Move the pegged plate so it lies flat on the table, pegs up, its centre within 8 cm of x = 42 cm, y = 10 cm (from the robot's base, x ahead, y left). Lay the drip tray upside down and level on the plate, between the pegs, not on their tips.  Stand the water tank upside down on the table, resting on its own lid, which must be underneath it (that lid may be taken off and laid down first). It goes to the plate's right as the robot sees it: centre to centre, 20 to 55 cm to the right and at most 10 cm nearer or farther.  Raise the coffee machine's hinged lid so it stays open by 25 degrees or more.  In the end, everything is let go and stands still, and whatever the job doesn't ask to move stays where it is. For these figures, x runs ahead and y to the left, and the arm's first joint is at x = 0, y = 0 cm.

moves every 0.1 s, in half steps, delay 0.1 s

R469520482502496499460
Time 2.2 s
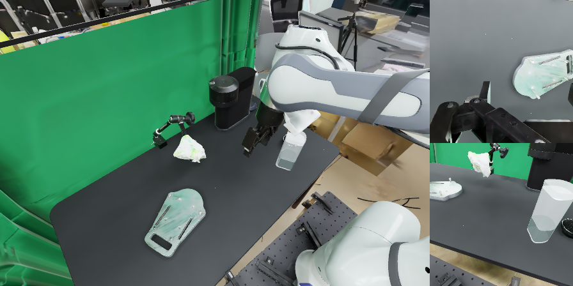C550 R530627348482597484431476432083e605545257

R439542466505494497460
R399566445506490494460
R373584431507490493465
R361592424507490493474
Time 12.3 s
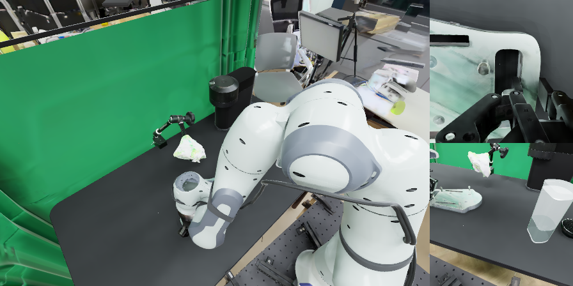C550 R477715318498600496444496417021e542558305

R529510507508500494490
R529508507
R529508507
R529508507
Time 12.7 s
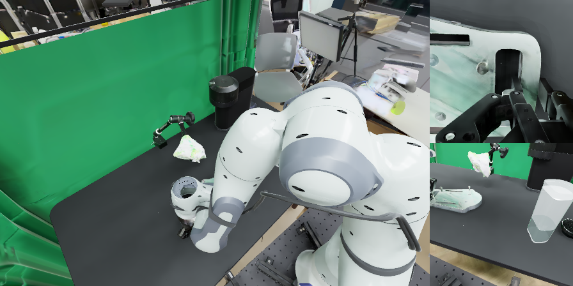C550 R477715319499600500444499417021e540557302

R529508507
R529508507
R529508507
R514504503499500498516
R500500500500500500516
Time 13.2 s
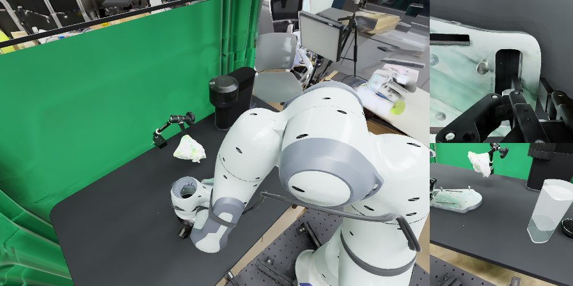C550 R477715319499600500444500417021e541557302

R500464500500500500516
R499426498500500500510
R512382504500498500540
R531348511499498498540
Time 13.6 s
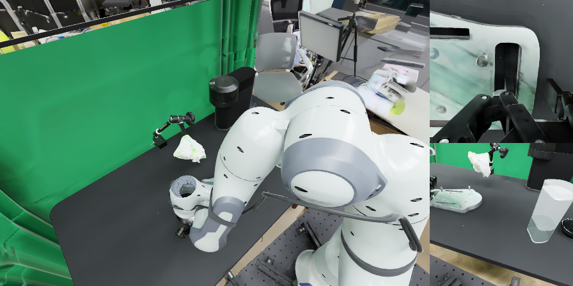C550 R475711319498600501444499417039e544554300

R574342540498496497540
R616350562499494496535
R647370580499492496527
R661384583498490497518
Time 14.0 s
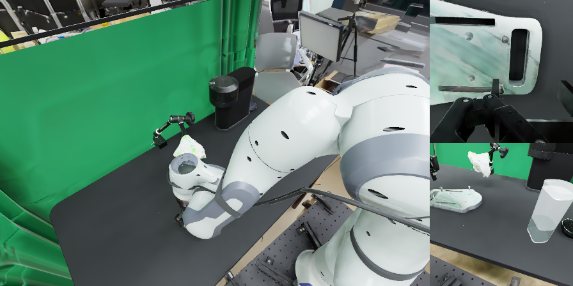C550 R480693327498600501444500417069e557546293

R662394582498490497510
R658396580497490499500
R655398578497490499500
R651402575497488499500
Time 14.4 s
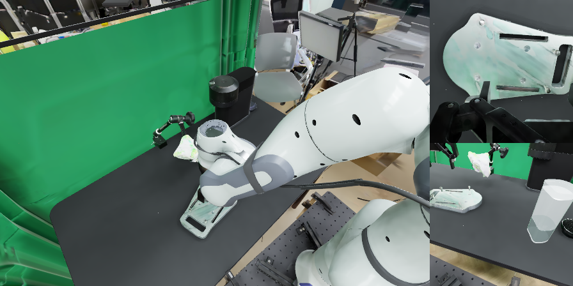C550 R500678343500600502447501415083e573541284

R651408575496488501500
R650416578496488501500
R651428582497488499500
R651436587496488498500
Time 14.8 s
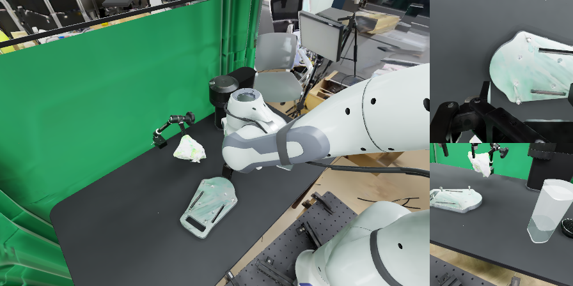C550 R520665358499600501450501414083e584540277

R650446592496486498500
R648452596496486498500
R646464600496486498500
R644472601496486498500
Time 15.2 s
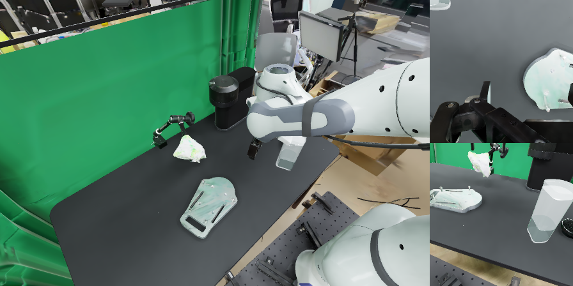C550 R545656376499600502453501412083e589540276

R643482604495486496500
R643488607495486496500
R633496604492486496500
R626504599492486496500
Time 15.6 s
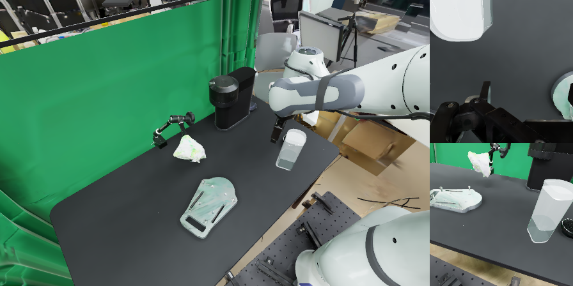C550 R567653392500600503456502410083e589540283

R599530581493488497500
R576554565493490500500
R540550538494492502500
R514536524495494503500
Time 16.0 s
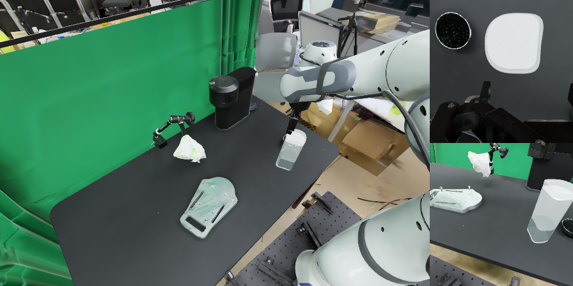C550 R582657403503600501459502409083e586541293

R497516514498496504500
R492502506500496507500
R489498502500496507500
R490498499501496509500
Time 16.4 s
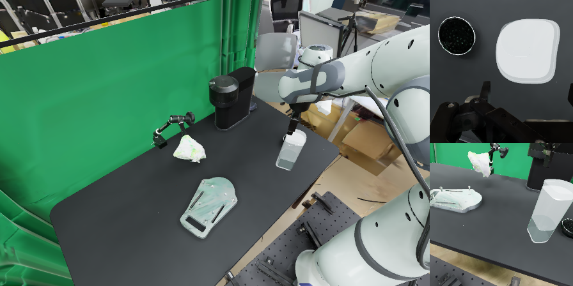C550 R583660404504600500459501409083e584542297

R492498498500496507500
R496498498
hold
hold
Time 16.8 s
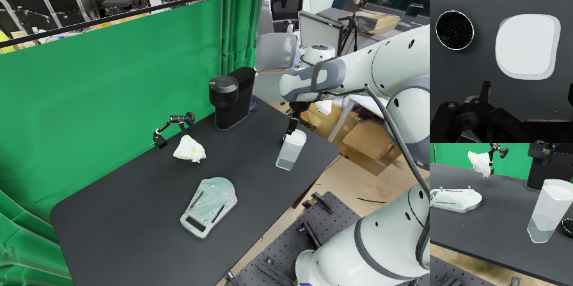C550 R582660405501600500461500408083e584542297

hold
hold
hold
hold
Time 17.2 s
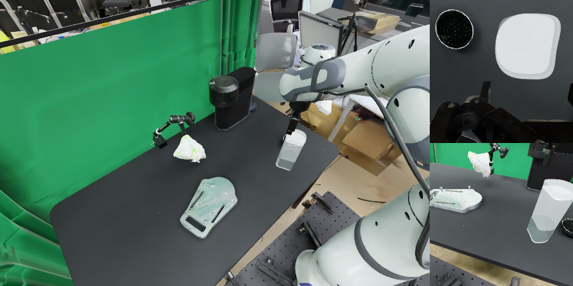C550 R581660405501600500461500408083e584542297

R493516500500502500500
R487534502500504500500
R487552502
R489568502
R502568499
R511562498
